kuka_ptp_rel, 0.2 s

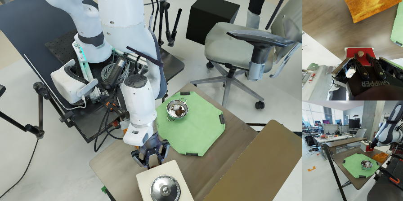R joints -4 43 -7 -129 6 200 7, 602 -146 70, 45 -18 -87, 34 94 -1, 42. Camera 760 -299 810, -43 37 -82, 65 76 0

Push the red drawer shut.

PTP_REL {A1 0.03, A2 -0.08, A3 0.02, A4 -0.04, A5 0.15, A6 -0.05, A7 -0.11}
GRIP(42.1)
